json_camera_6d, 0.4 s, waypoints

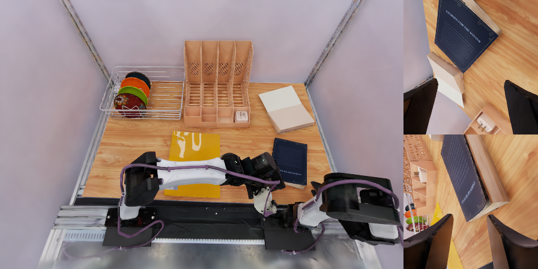R 446 209 762, 0 -55 84, 30 80 52, 43. L 245 145 728, 68 33 65, -72 46 52, 78. Camera 855, -1 -51 -86
{"right": {"position": [0.446, 0.209, 0.762], "rotation": [0.954, -0.251, -0.162, 0.298, 0.799, 0.522], "gripper": 0.043}, "left": {"position": [0.245, 0.145, 0.728], "rotation": [0.128, 0.821, -0.556, -0.717, 0.464, 0.520], "gripper": 0.078}}

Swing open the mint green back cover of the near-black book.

{"right": {"position": [0.454, 0.208, 0.779], "rotation": [0.960, -0.251, -0.123, 0.276, 0.782, 0.559], "gripper": 0.043}, "left": {"position": [0.194, 0.178, 0.702], "rotation": [0.358, 0.783, -0.509, -0.718, 0.579, 0.386], "gripper": 0.078}}
